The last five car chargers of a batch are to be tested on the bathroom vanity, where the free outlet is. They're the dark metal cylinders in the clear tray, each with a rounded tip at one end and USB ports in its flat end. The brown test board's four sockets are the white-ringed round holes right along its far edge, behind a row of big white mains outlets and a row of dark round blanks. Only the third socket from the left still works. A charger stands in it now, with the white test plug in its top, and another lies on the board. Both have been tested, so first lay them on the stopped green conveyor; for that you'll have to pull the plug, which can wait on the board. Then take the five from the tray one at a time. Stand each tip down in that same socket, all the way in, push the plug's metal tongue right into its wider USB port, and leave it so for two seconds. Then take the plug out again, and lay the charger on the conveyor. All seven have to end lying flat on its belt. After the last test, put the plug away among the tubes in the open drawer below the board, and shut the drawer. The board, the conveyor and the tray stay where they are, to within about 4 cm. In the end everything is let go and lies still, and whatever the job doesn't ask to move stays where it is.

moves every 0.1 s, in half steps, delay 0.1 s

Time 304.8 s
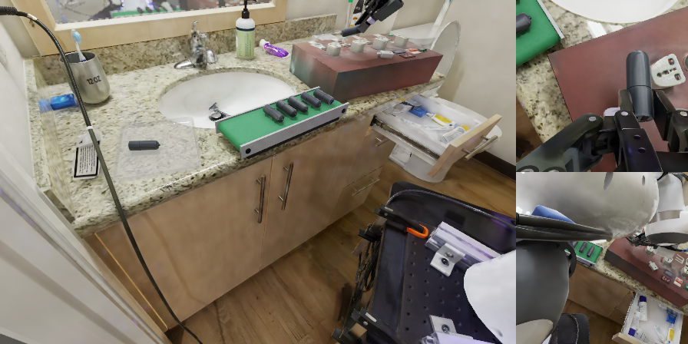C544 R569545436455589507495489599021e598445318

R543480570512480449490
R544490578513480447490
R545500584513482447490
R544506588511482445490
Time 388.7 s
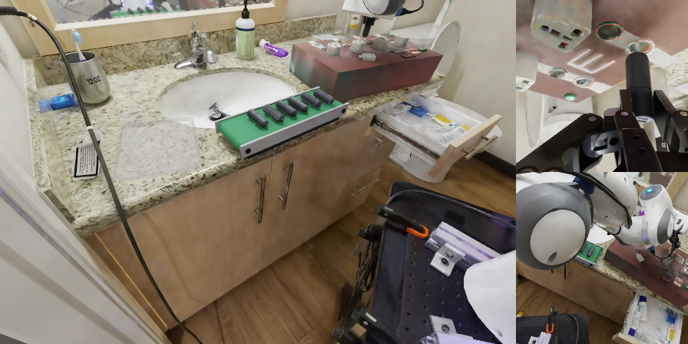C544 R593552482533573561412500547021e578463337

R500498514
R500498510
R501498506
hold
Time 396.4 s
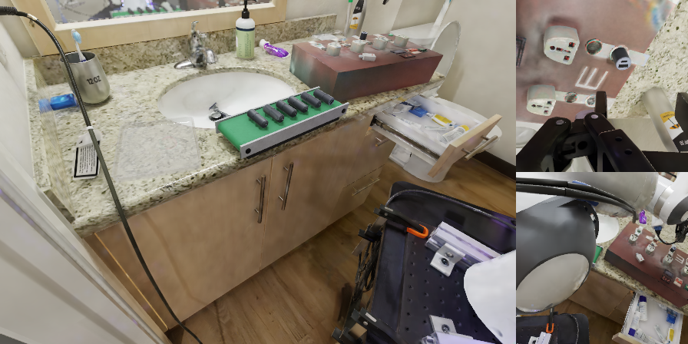C544 R589534472509591540429478567056e591452329

R514448454472528538500
R515458444471528540500
R516466438471528540500
R519484430471530540500
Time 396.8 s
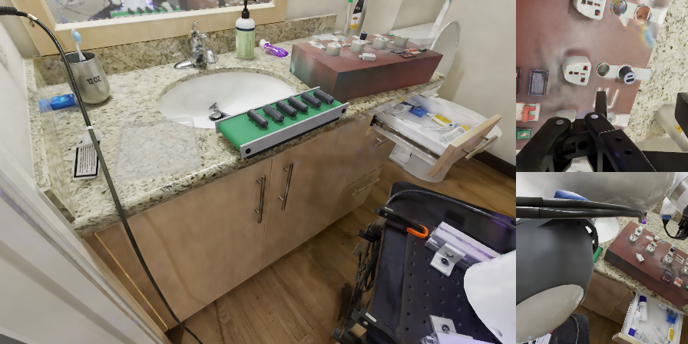C544 R590525464492596528443473578056e596449326

R520498426471530540500
R518520424471530540500
R517536422471532542500
R516554426469532542500
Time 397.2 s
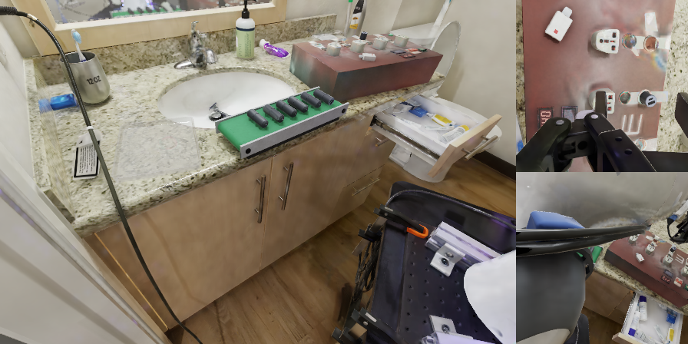C544 R592522454474595519459472587056e600447322

R515564430469532542500
R514574439469532542500
R513580447469532542500
R511584457469530542500
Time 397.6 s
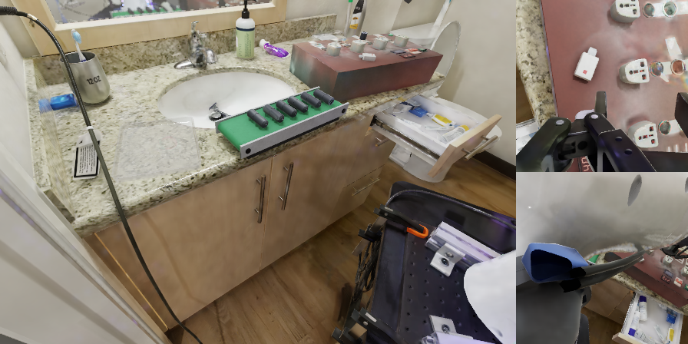C544 R592530444455588512477476594056e604446321

R512588465469530542500
R511588480470528538500
R512584490471524532500
R511576496473520528500
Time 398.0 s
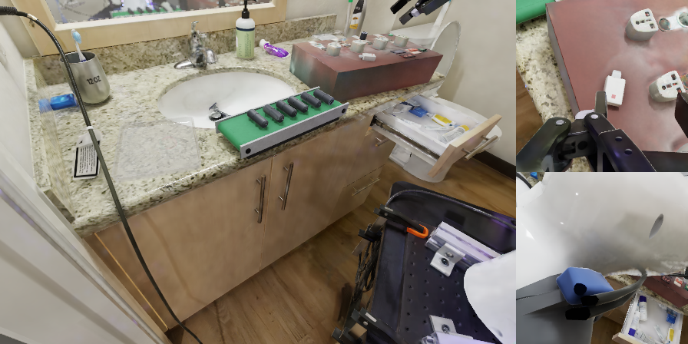C544 R592540438438578509493483598056e606447323

R510556502479516519500
R512548504481514515500
R512540504484512514500
R512538502484512514500
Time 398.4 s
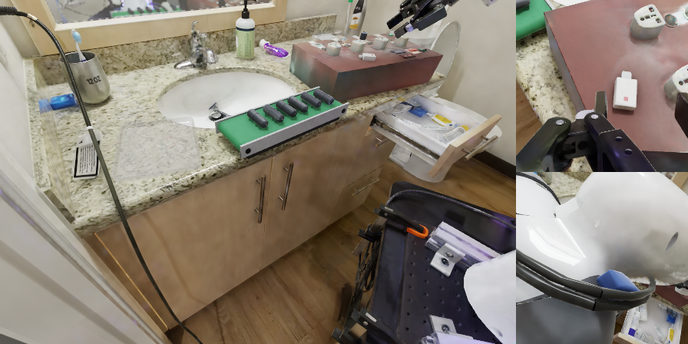C544 R591547438430571508501489599056e607450327

R514538502484510512500
R514540502484510512500
R514540502484510512500
R512540502484510512500
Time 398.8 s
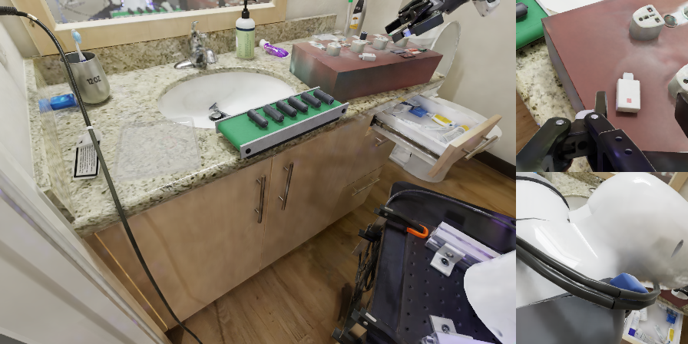C544 R591550438426567509505493600056e607451330

R514536502485508508500
R514530502485506506500
R514524502487504504500
R514520502489504502500
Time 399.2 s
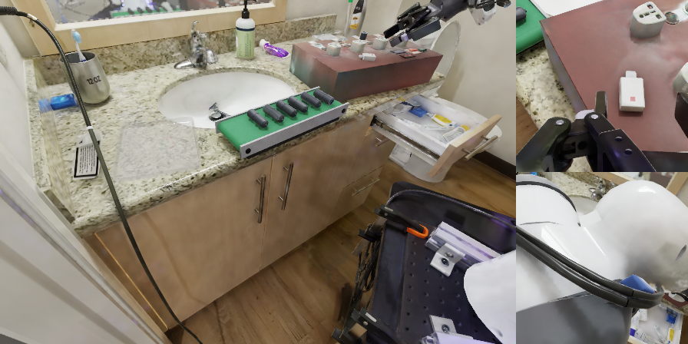C544 R591552437424564509507495600056e608452331

R515518505490504500500
R515518505490504500500
R514516504490504500500
R511512506492504501500
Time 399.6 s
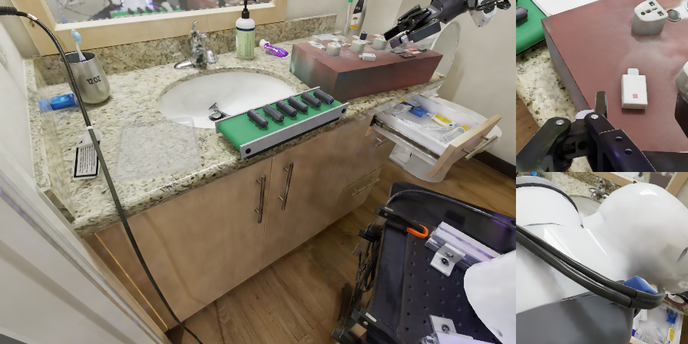C544 R591554437423564508508497600056e608453332

R507506507494502499500
R503502507
R499498504
hold
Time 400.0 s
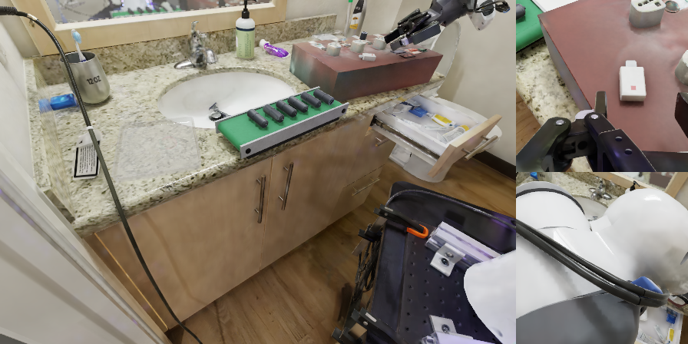C544 R592555438423564507509500600056e608454334

hold
R501500496
R501500494
R501500494
R501500496
R499500496
R499502496
R499500496
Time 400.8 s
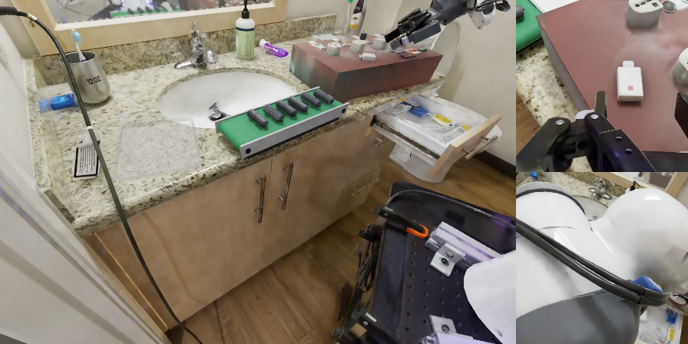C544 R593555438423564507509500600056e608454334

hold
hold
hold
hold
R484512499500502500486
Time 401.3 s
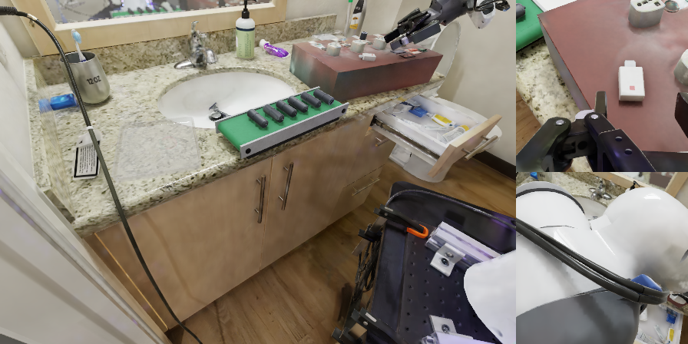C544 R592555438424564507509500600056e608454334

R472522499500502500486
R471524501500502500489
R469528505
R474530512
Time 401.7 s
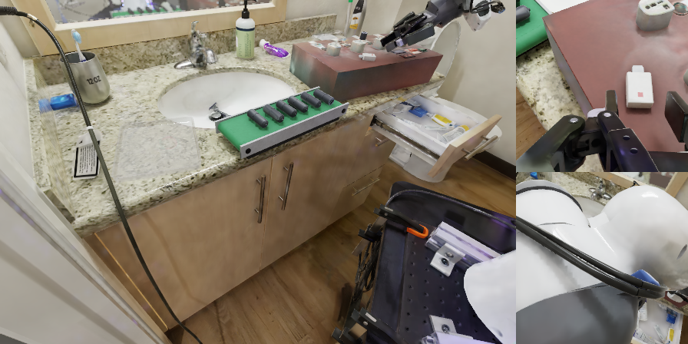C544 R590556437423564505507501600041e607454334

R475530516502506500500
R481526517504506501500
R483524518504506501500
R483522518504506501500
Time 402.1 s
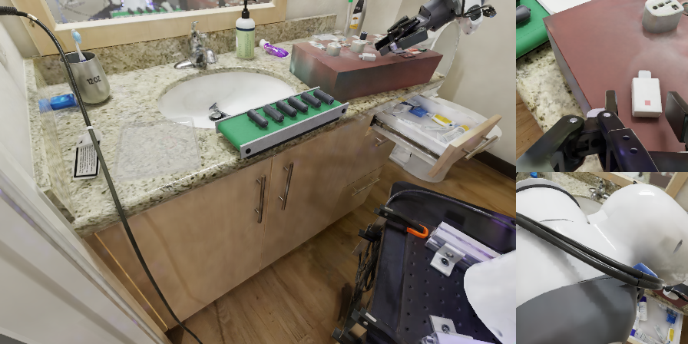C544 R586559436424565504506502600042e606455335

R483522519504506501500
R481524519504506503500
R481524519504506503500
R485522518504506501500
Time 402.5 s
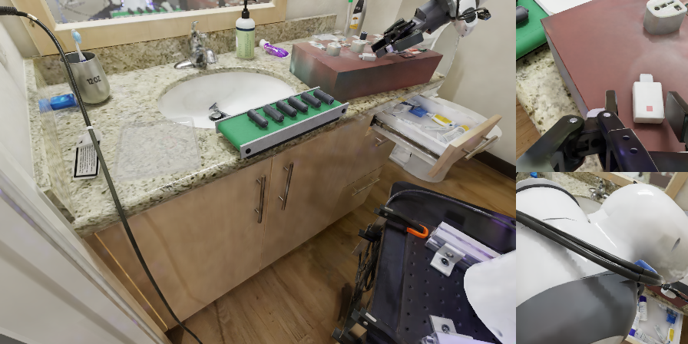C544 R584560436424565503506502600042e605455335

R491518519506506501500
R493514517506506501500
R495510517506506501500
R495510515506506501500
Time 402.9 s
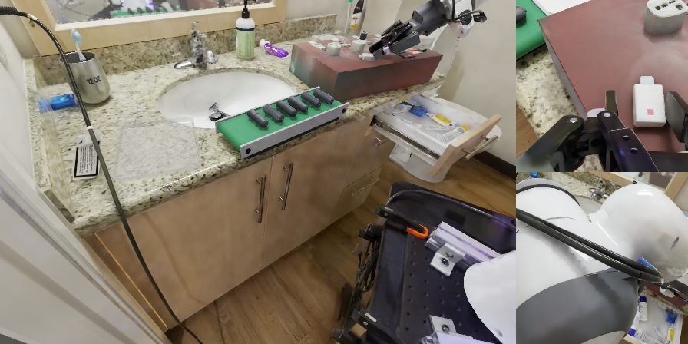C544 R583561437424565503507502600042e605456336

R495510515506506501500
R496510512504504501500
R499508508
R501504504
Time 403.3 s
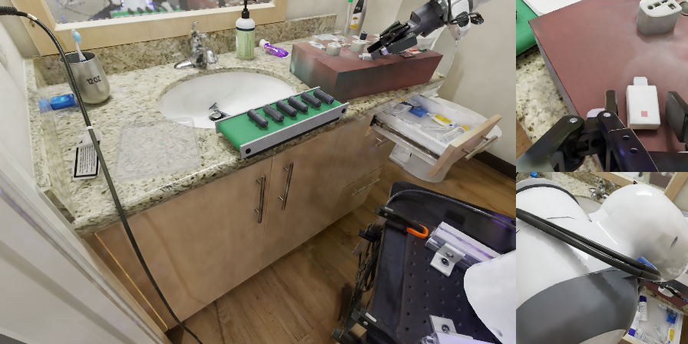C544 R583562438424564506509501600042e605456336

hold
hold
hold
hold
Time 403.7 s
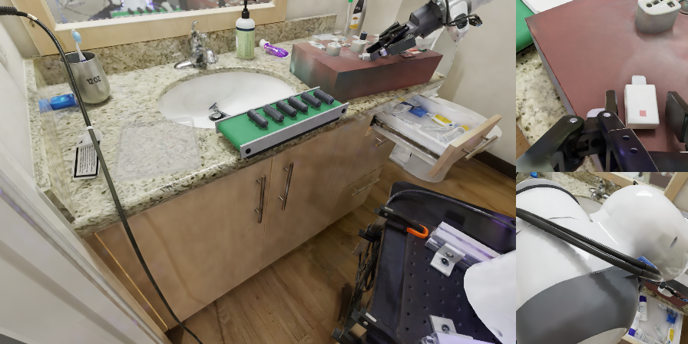C544 R583563439424564507509500600042e605456336

R502498500500500502460
R500498500500500502460
R498498500500500500460
R498498500500500500470
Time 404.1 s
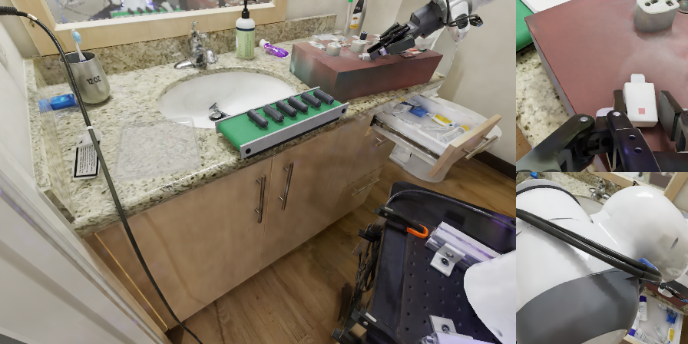C544 R583563439424564507510500600027e605456336

R498498500500500500477
R500498500500500500477
R500498500500500500477
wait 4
R500480500
R500460500501498496490
R502442502507492485490
R502430502509488471490
